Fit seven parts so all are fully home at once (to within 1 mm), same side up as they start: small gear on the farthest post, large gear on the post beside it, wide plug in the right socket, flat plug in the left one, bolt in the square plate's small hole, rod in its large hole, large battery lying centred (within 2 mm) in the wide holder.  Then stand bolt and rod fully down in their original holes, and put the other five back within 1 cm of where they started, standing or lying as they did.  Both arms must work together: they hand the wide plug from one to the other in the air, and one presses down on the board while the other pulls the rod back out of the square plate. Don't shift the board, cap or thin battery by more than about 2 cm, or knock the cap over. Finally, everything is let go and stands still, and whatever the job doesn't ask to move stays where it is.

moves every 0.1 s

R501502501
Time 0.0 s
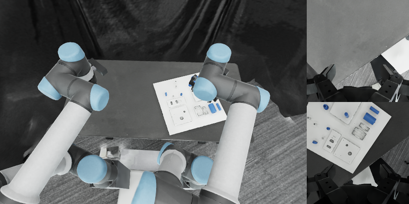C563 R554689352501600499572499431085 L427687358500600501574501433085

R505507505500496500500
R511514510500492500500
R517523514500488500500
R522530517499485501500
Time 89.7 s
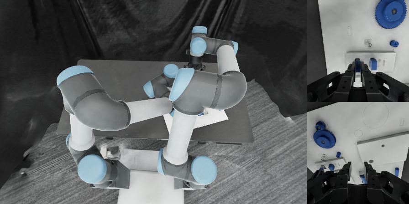C563 R559733407499590456600500499025 L525750380508600497597493524008

L495501498496500480491
L495498497497500481491
L496496498498500486491
L497497499500500493491
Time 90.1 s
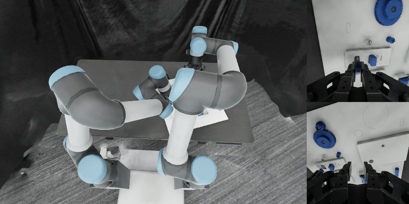C563 R559733407499590456600500499025 L524750379531595494593472525008

L498498500
hold
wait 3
L500502500499500500491
L500504500498501500491
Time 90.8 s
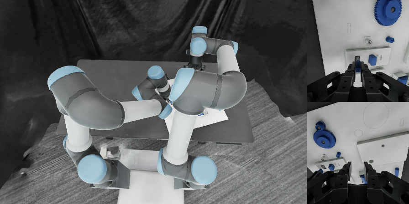C563 R559733407499590456600500499025 L523750379532595494592470525008

L500506500497501499491
L500507500497501499491
L500507500
L500507500
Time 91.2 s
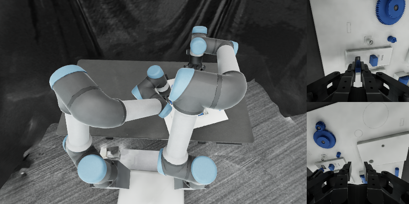C563 R559733407499590456600500499025 L524751379533594491592470524008

L499507500
L499507500
L499506500
L499505500
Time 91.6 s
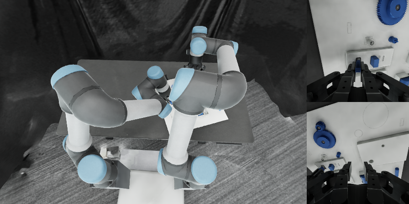C563 R559733407499590456600500499025 L524752379533594491592470524008

L499505501
L498505502
L498504502
L498503502
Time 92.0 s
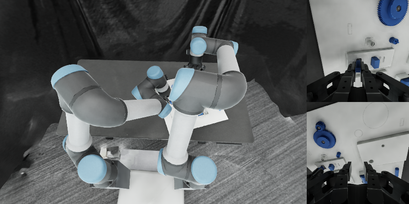C563 R559733407499590456600500499025 L523753379533594491592470524008

L499504502500500505491
L500504502500500510491
L501504501501500513491
L500500500500500500491
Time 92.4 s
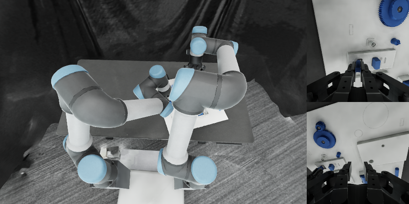C563 R559733407499590456600500499025 L523752380526596492594477524008

L500500500
L497499499499500495491
hold
hold
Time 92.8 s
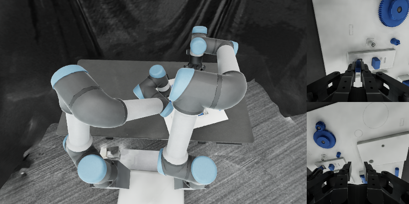C563 R559733407499590456600500499025 L523752380528596491594475524008

hold
hold
L501500500
L501498500
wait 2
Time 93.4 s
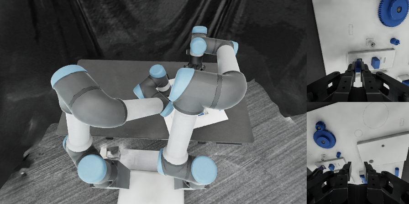C563 R559733407499590456600500499025 L523752380528596491594475524008

hold
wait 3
L501495500500500498491
L502487499500500496491
L502484498499500495491
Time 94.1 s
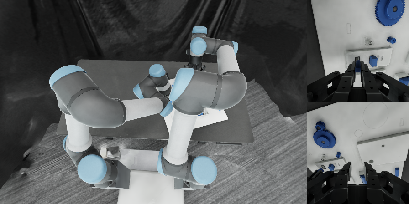C563 R559733407499590456600500499025 L524750379530595491593473524008

L501489498499500497491
L499497500
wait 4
L499504500
L499507500
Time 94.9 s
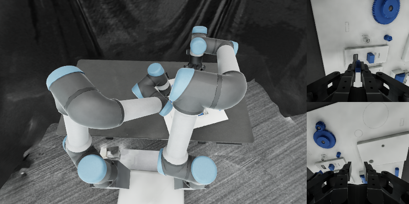C563 R559733407499590456600500499025 L524748379532594490592471524008

L499507500
L499508500498500500491
L498509500
L498510500
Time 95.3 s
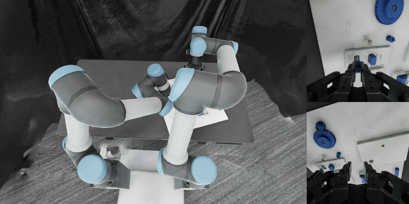C563 R559733407499590456600500499025 L524750379533594489592470525008

L499508500
L499508499
L499508499
L499507499
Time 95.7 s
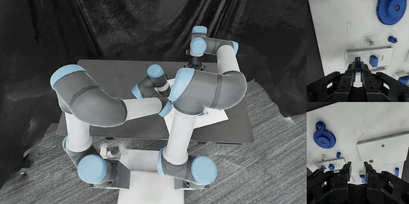C563 R559733407499590456600500499025 L524752379533594489592470525008

L499506500
L499506499
L498505500
L498505501
